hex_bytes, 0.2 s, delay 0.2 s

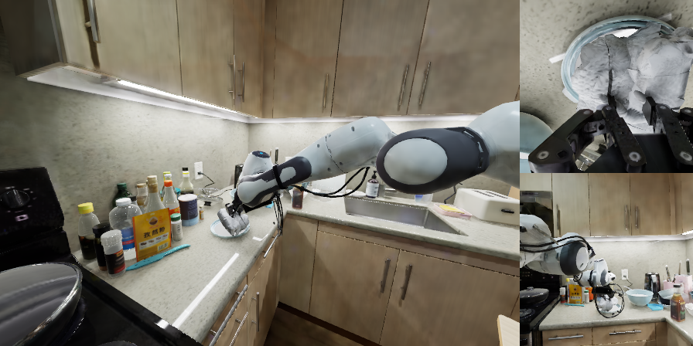R -109 357 719, -33 88 35, -73 0 -69, 34. Camera 434, 1 21 98, 100 -3 0

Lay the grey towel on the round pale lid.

800800800800800800FFF
